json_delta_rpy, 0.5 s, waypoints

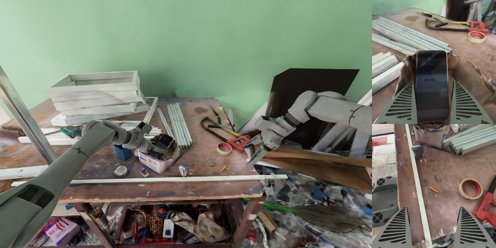R 588 -281 129, 10 46 -88, 98 -21 0, 119. L 691 171 77, 53 -47 -71, -66 -75 0, 89. Base. Camera 49 24 655, 84 0 -54, 1 -100 1

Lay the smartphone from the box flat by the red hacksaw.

{"right": {"rotation": {"roll": -0.1, "pitch": 0.0, "yaw": 0.0}}, "left": {"position": {"x": 6.3, "y": -1.7, "z": -6.7}, "rotation": {"roll": 0.0, "pitch": -0.2, "yaw": 0.2}, "grip": 0.41}}
